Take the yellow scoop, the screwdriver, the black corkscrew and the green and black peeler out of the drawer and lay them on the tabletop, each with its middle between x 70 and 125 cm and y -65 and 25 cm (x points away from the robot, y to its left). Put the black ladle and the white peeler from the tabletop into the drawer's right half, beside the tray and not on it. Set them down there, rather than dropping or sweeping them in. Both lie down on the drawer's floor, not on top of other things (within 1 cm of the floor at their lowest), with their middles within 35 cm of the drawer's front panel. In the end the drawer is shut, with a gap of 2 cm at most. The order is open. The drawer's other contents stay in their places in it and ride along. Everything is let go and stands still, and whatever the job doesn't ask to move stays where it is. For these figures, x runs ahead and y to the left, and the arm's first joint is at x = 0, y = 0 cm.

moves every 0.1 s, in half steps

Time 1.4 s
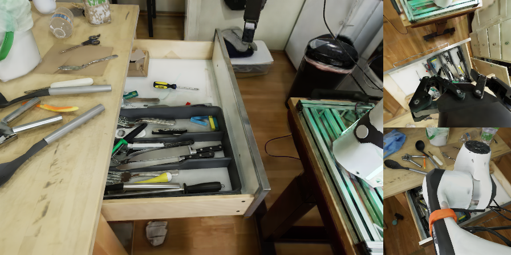C549 R539561360501599483472484405083e650467339

R488516516502498501469
R479532534503498504469
R466550552504496505472
R460562567504494505482
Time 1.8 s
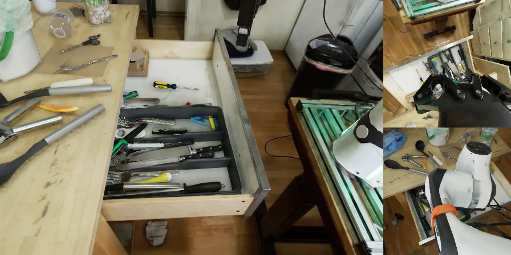C549 R536565363499599484472484405056e647466340

R459570573506492506491
R457570577506490506500
R454568577506490506500
R453564579506490506500
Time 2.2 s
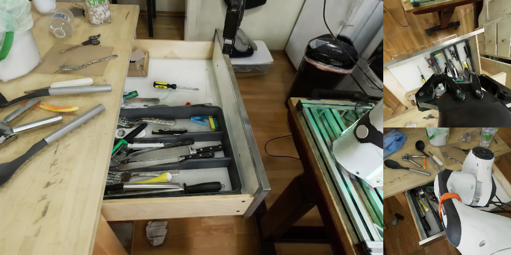C549 R531575373497599486475486404052e637465342

R462544559505492503500
R459544557504494505500
R455546560503494506500
R451554567503492506500
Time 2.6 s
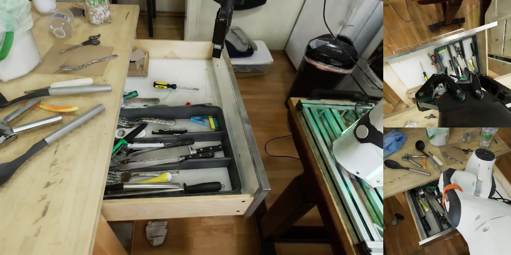C549 R526583381496599489478488403052e627465344

R461544554502494505500
R459546557503494506500
R454550561503494506500
R450554568505492507500
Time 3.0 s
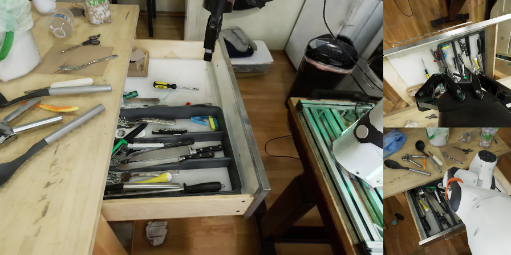C549 R521590388494599491481490402052e617466346

R461544556503494506500
R460548560504494505500
R456550562503494506500
R449556570505492507500
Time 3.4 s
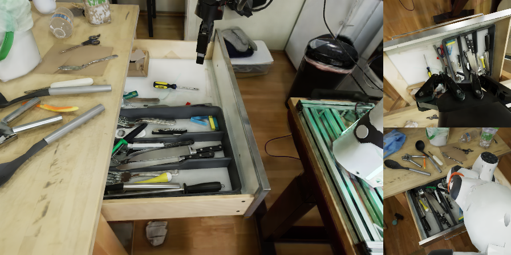C549 R516597396492599492483491402052e607469347

R460544560503494506500
R459548562504494505500
R455552564503494506500
R449556570505492507500
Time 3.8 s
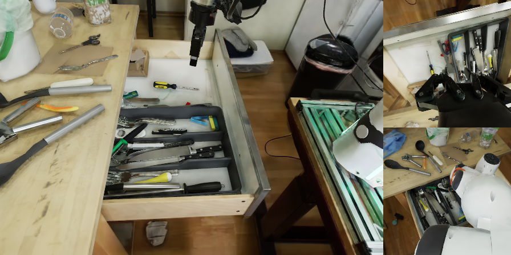C549 R512604404490599494486492401052e597473350

R457546556503494506500
R456550558505494507500
R451552559505492507500
R447556566504492509500
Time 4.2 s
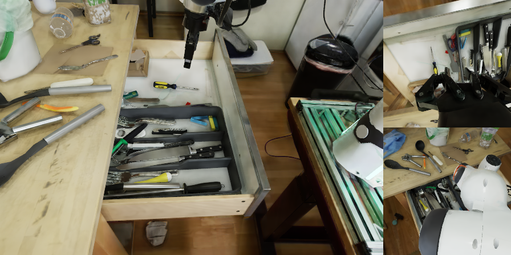C549 R507612411488599496488494401052e589479353

R456546553503494506500
R454550557503494506500
R452552560505494507500
R446556568506492510500
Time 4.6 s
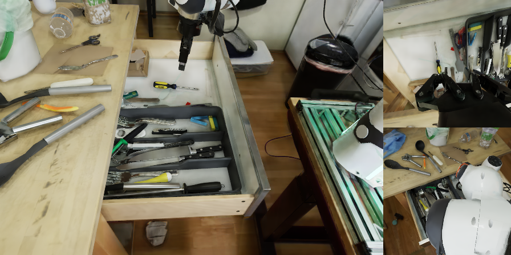C549 R502619419486599497490496401052e581485357

R455546555504494509500
R453550559504494509500
R451552559504492509500
R444558567504492509500
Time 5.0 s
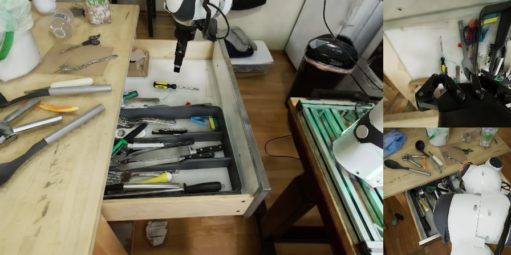C549 R498626425484599499493497400052e576491362

R455546555502494508500
R456550549502494508500
R458550543502494508500
R459548537504496509500
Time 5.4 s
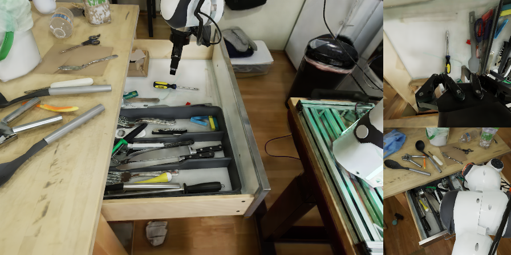C549 R493634432483598499495498400052e571500367

R463544534505496507500
R467538530503496506500
R473524524502496505500
R476518519501498507500
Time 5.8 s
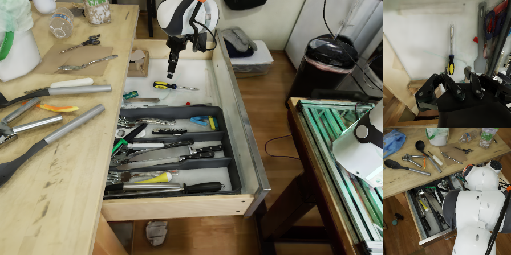C549 R490640435482598500496500400052e569506369

R480516516501498507500
R481516513502498505500
R482516511
R482516511
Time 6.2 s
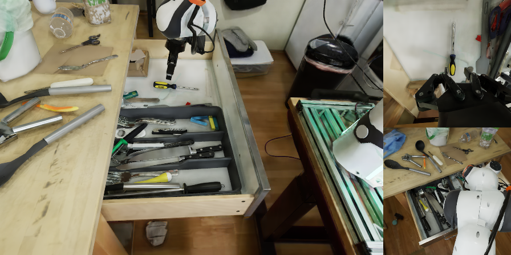C549 R489643436482598500496500400052e568508371

R482516511
R485512510
R487508511
R488502509
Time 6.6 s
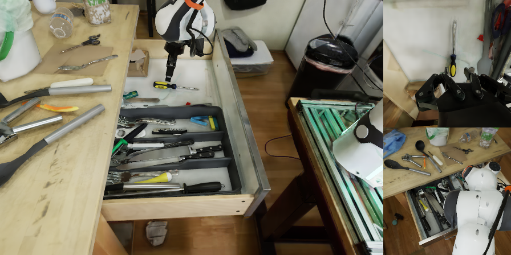C549 R489645436482598501497500400052e567510371

R488498509
R489496508
R489496508
R493498505
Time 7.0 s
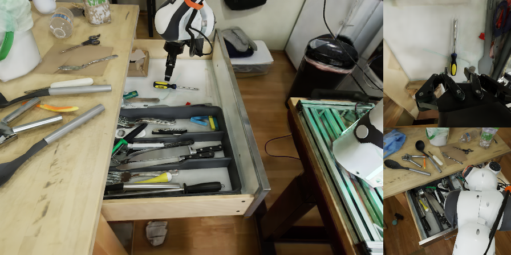C549 R488645437481598501497500400052e567511371

R495500504
hold
hold
hold
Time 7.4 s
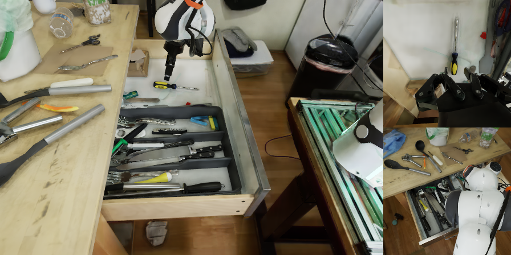C549 R487645437480598501497500400052e567511372

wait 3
R487520499500496500500
R473540499500492500500
R469558498500492500500
R469572501500494500500
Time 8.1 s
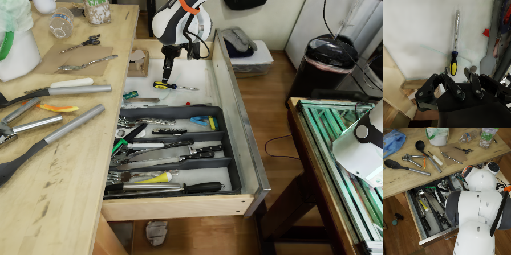C549 R484650436479598500500500400052e565515373

R476566505
R482554508
R483542509
R486534508
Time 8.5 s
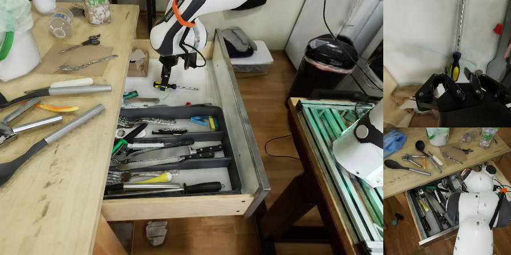C549 R482658436479598500501500400052e563523374

R489522508
R493512505
R494506503500500500460
R496504503500500500460
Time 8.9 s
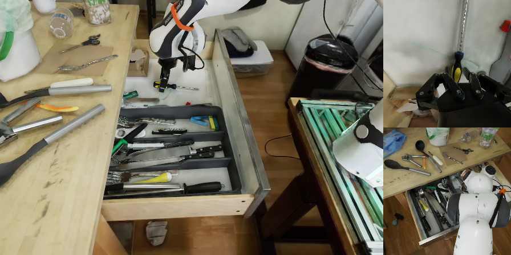C549 R481660437479598500501500400048e562525375

R497504501500500500460
R502506501499500497461
R504508500499500497471
R505508498499500497471
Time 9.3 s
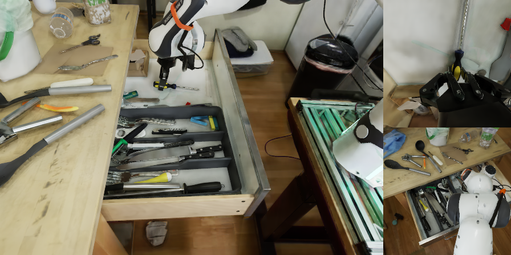C549 R480660437478598500501500400029e563525375

R512482500499500497471
R516456500
R525420500
R533384498
R539374492
R543378485498498495490
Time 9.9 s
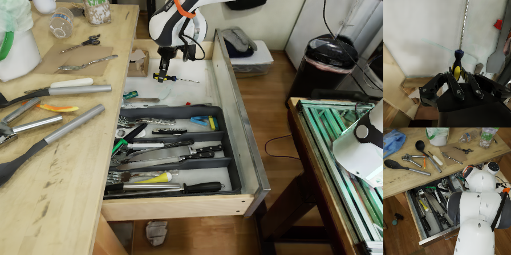C549 R480649440477597501500501400029e565519374

R541414480497498494490
R541446477498498492490
R535472478498498492490
R531482481499498493490
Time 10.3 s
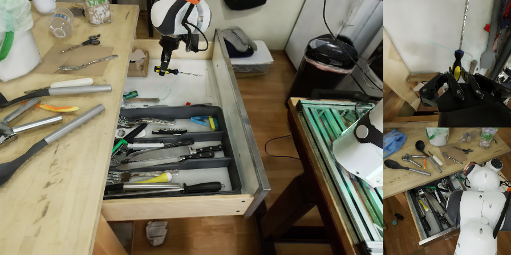C549 R482642439477597500500500400029e567512373

R528484483499498493490
R524480486501498494490
R519478487
R514482492
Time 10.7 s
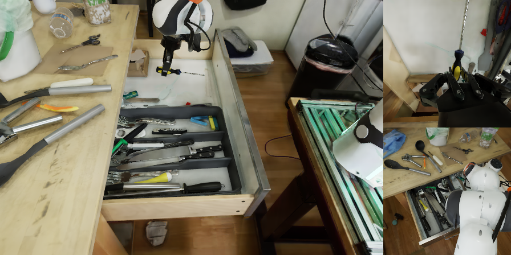C549 R484641437479598500502501400029e568510372

R508488493
R504496497
hold
R498506503
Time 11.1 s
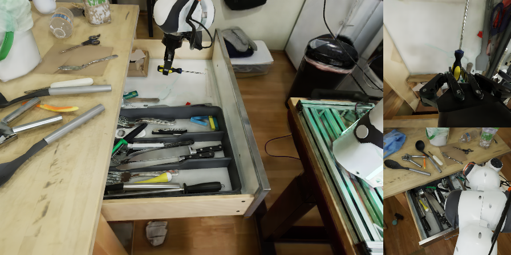C549 R486639436479598500502500400029e568508371

R495506504
R495506504
R495504504
R495504504
R495504504
R495504504
R495504504
R497482489500494500490
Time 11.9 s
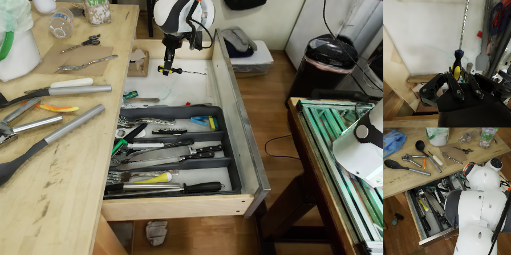C549 R486639436480598500501500400029e568508371

R499460477500490500490
R504420452499484502490
R511384428497480501490
R523358410497476501490
